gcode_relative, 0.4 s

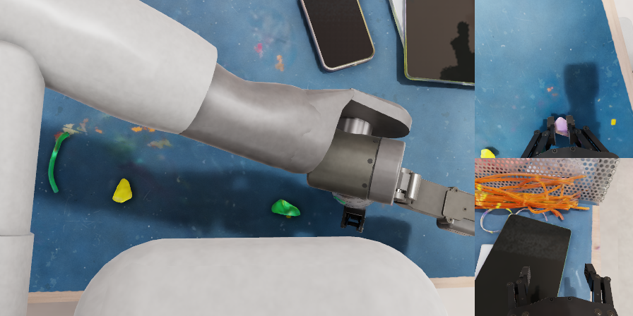R 474 -324 112, 79 23 -57, 27 -96 -1, 72. L 202 -110 25, -4 -17 -98, -97 24 0, 16. Camera 125 10 858, 15 5 -99, 2 -100 -4

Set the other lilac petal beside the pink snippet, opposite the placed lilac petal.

T2 G91 G1 X6.4 Y2.4 Z19.5 A0.0 B0.0 C0.0 S9.5
